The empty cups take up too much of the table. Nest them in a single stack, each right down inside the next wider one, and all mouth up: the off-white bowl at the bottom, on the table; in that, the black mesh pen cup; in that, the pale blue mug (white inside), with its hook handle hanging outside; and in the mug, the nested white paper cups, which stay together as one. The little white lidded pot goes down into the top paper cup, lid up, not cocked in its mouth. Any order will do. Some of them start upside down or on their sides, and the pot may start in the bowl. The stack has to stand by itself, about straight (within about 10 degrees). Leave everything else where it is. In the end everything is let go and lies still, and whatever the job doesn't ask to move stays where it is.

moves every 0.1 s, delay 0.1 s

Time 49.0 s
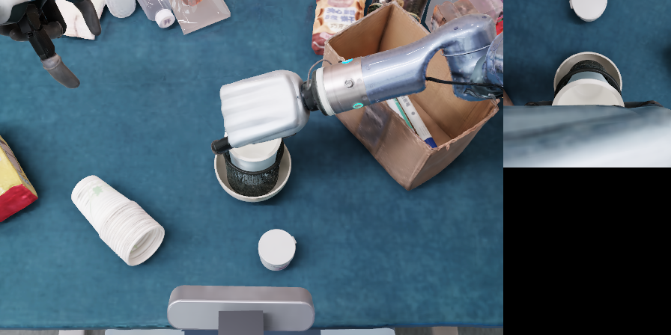C565 R503680344500600501404500473074e573591311 L449645354563574475510524597085e409547281

R500506500
R501503500500499500529
R500500500500499500529
R500500499500500500517
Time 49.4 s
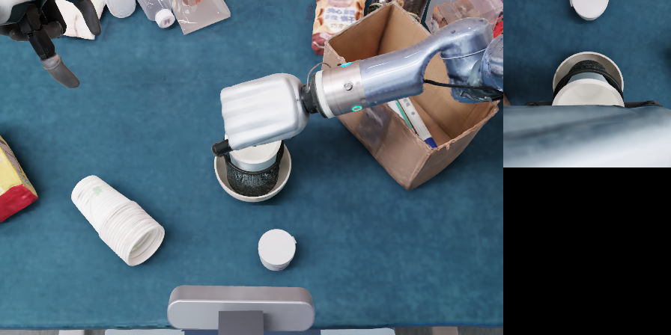C565 R503682344500600502404500472089e572593311 L449645354563574475510524597085e409547281

R500501499500500500505
hold
hold
hold
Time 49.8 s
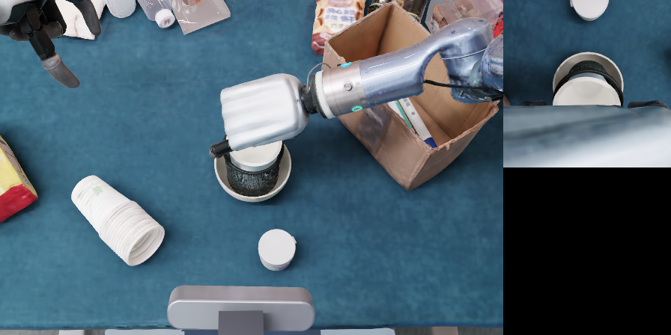C565 R503682344500600502404500472091e572592311 L449645354563574475510524597085e409547281

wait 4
R499489499
R499479497501499500500
R497482485507495501505
R496492472511492502505
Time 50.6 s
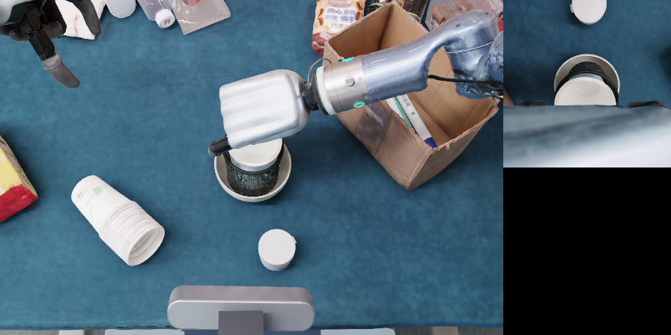C565 R502676341499600507405501468092e575588310 L449645354563574475510524597085e409547281

R498498473506494501500
R498503477507495501500
R496507472511492502500
R497507472507494501500
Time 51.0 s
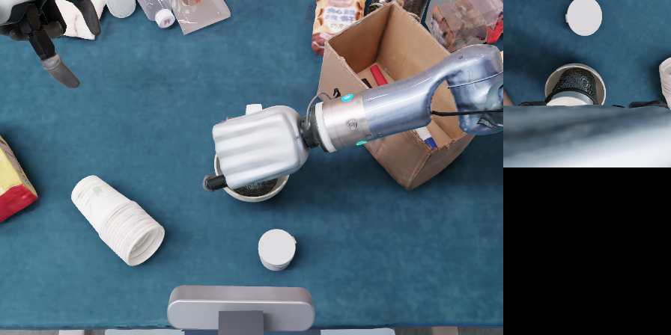C565 R500677328494598520410503457093e580586308 L449645354563574475510524597085e409547281

R496508475508494502500
R493510472512491503500
R495509477507494501500
R492508481507494502500
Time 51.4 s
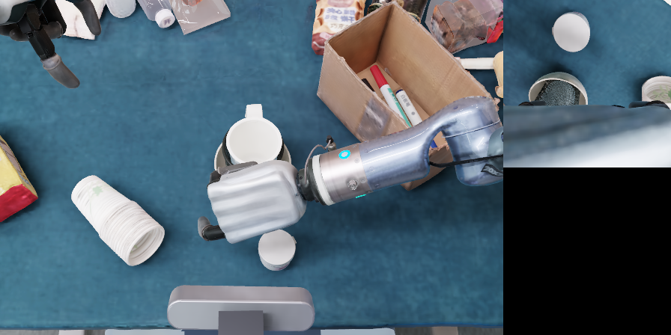C565 R497680318489594531414507449093e585591306 L449645354563574475510524597085e409547281

R486510478513491504500
R482513473513489505500
R481513478512490505500
R479512484513490505500
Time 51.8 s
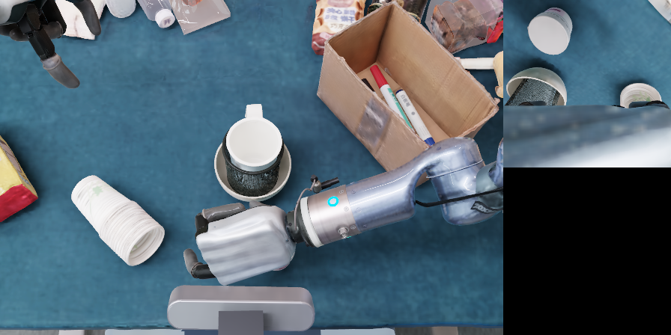C565 R490685310477585547422513439093e585601305 L449645354563574475510524597085e409547281

R477512488514490505500
R475512492514490506500
R474512493513490506500
R483507495507494504500
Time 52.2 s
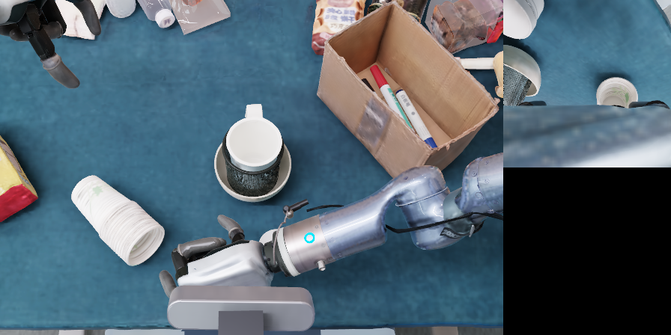C565 R480690306463571560430520432093e581611305 L449645354563574475510524597085e409547281

R485505497505495503500
R483506500507495504500
R483506498507495504500
R487504497505495503500
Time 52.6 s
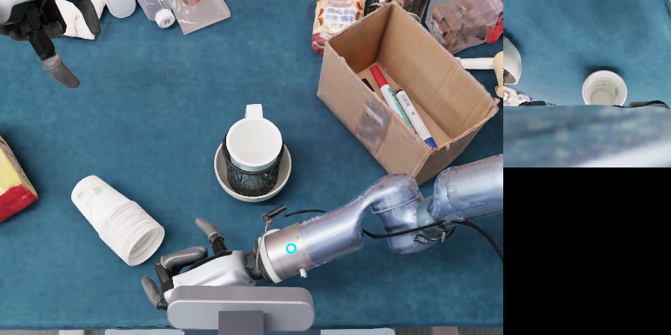C565 R474693306456564563433523429093e576617305 L449645354563574475510524597085e409547281

R490504500504496502500
R492504501503498501500
R493504500502498501500
R493503501
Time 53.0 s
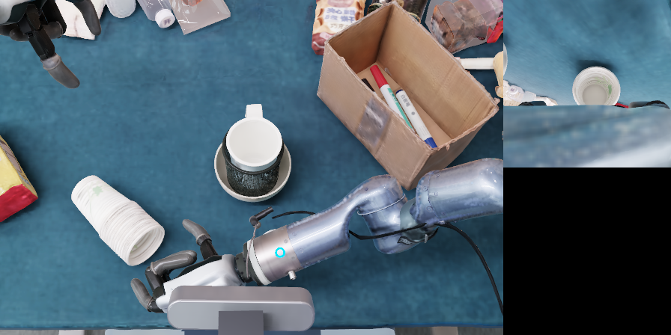C565 R471694306452560564435525428093e573621304 L449645354563574475510524597085e409547281

R494503501502498501500
R494503501502498501500
R496502501e491500503
R498500499e494498503
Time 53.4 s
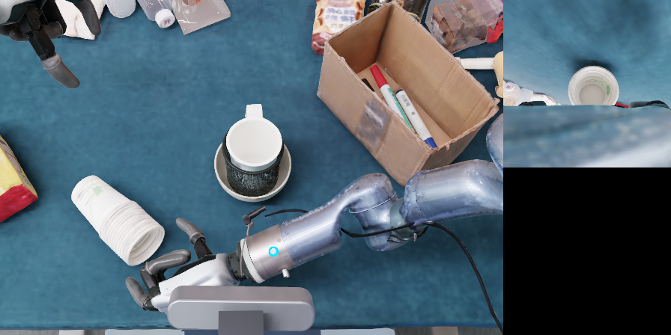C565 R469696307450558564436526427093e570622305 L449645354563574475510524597085e409547281

hold
hold
hold
R495505504
R491510508
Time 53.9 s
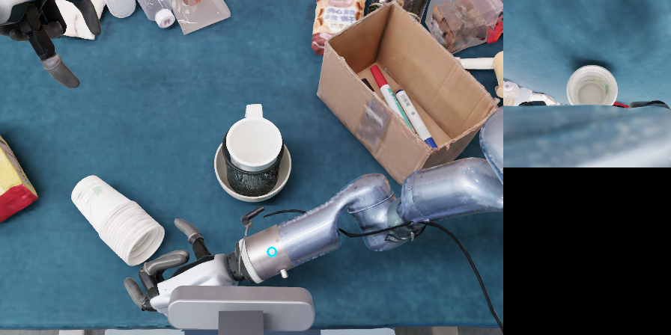C565 R468696308450558564436526427093e567622305 L449645354563574475510524597085e409547281

R488513510
R487513509
R487512508
R488511506
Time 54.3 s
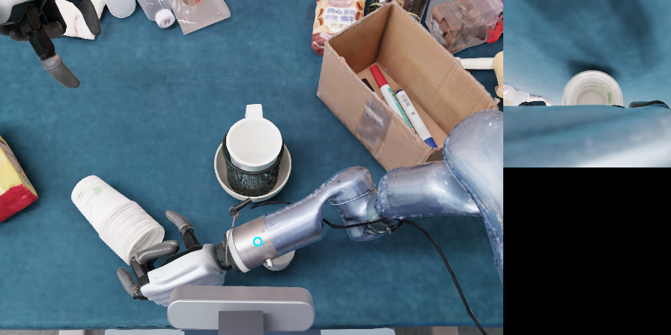C565 R463702313451558565436526428093e561626304 L449645354563574475510524597085e409547281

R493506502
R498502498
R500500499500499501460
R500501500501500501460
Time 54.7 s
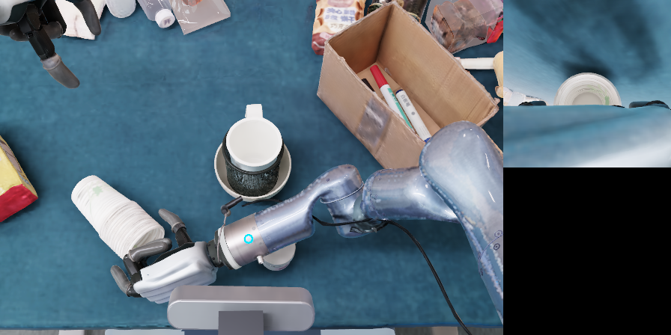C565 R461703314450558564436525427076e557628303 L449645354563574475510524597085e409547281

R500501499500500500460
R500501499500500500460
R500501499500500500460
R500501499500500500460
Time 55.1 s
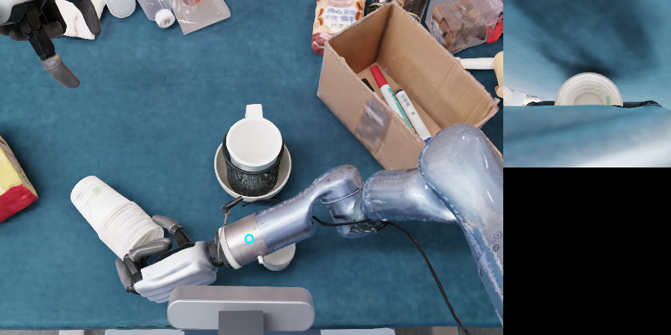C565 R461703314450558564436525427069e558628303 L449645354563574475510524597085e409547281

R501489500
R501477500
R505460512496503499490
R509451521491507497490
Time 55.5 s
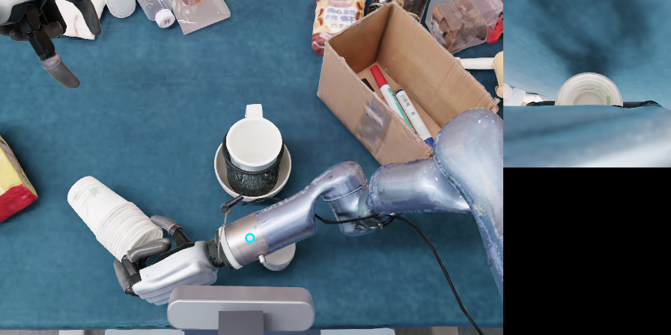C565 R462697312450560563436524427069e560623306 L449645354563574475510524597085e409547281

R512455529488509496490
R514464531487509496490
R515470530486510496490
R515473526485509496490
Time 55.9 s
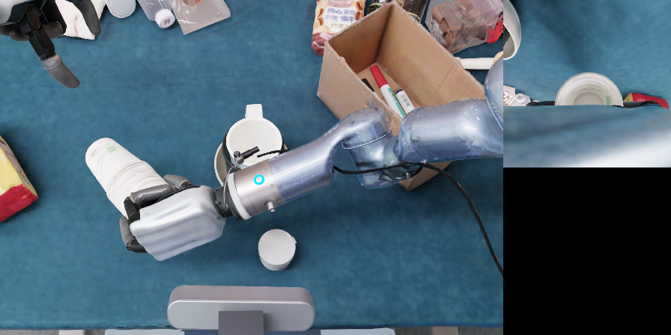C565 R469680324465577553427513433069e566604311 L449645354563574475510524597085e409547281

R515475525486509496490
R514475525486509496490
R514475523486510496490
R514474522486509497490
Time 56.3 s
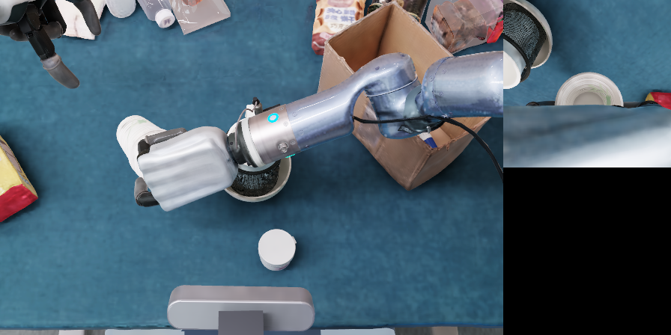C565 R475673332476589539420504441068e567594312 L449645354563574475510524597085e409547281

R515474519485509496490
R515474518486509496490
R514474516487509496490
R515475514486509496490
